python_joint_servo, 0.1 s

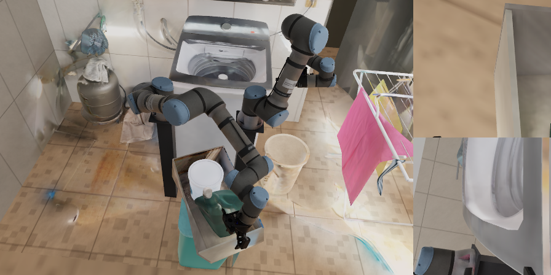R joints -137 -109 -118 -115 137 -90, 227 -397 970, 10 97 -21, 21 -23 -95, 44. L joints -224 -151 -53 -70 74 -251, -715 -185 782, -15 25 -96, 89 46 -2, 87. Camera -1357 -90 2103, 69 4 -73, 10 -99 4
right.servo_j([-2.390, -1.897, -2.064, -2.006, 2.398, -1.569])
right.gripper.move(0.044)
left.servo_j([-3.911, -2.638, -0.929, -1.219, 1.285, -4.382])
left.gripper.move(0.087)

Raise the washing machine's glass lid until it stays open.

right.servo_j([-2.388, -1.938, -2.080, -1.948, 2.399, -1.567])
right.gripper.move(0.043)
